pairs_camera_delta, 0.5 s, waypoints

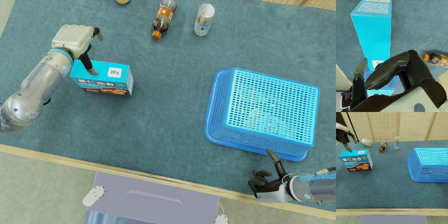R 278 151 716, 16 -64 75, -15 73 66, 95, tips -38 77 131, -45 157 135, -43 83 84, -52 90 63, -65 85 49. L -202 -160 692, 44 23 87, 6 -97 22, 98, tips 14 70 139, 29 156 149, 27 82 90, 50 87 92, 55 81 62. Camera 805, 3 -22 -97

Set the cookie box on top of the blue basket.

R: position x=-3 y=+10 z=-36 rotation rx=-6.1 ry=-1.4 rz=+0.0 grip=+6 thumb thumb_x=+0 thumb_y=+0 thumb_z=+0 index index_x=+0 index_y=-1 index_z=+0 | L: position x=+1 y=+20 z=-5 rotation rx=+0.0 ry=+0.3 rz=+1.6 grip=-2 thumb thumb_x=+0 thumb_y=+0 thumb_z=+0 index index_x=+0 index_y=+0 index_z=+0 ring ring_x=+0 ring_y=+0 ring_z=+0
